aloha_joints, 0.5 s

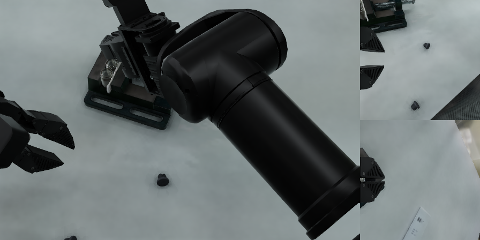R joints -64 -2 59 -54 -54 46 -5, 669 121 84, 55 45 -70, 64 -77 0, 5. L joints -36 52 -35 -103 -16 -4 -78, 463 171 94, 19 -43 -88, -76 51 -41, 24. Camera 165 -36 772, 47 5 -88, 10 -99 0
[-0.621, 0.901, -0.605, -1.805, -0.284, -0.075, -1.361, 0.22, -1.123, -0.033, 1.029, -0.945, -0.946, 0.802, -0.095, 0.05]

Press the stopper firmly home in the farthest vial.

[-0.621, 0.901, -0.605, -1.805, -0.284, -0.076, -1.361, 0.22, -1.144, -0.047, 1.115, -0.919, -1.036, 0.764, -0.108, 0.04]
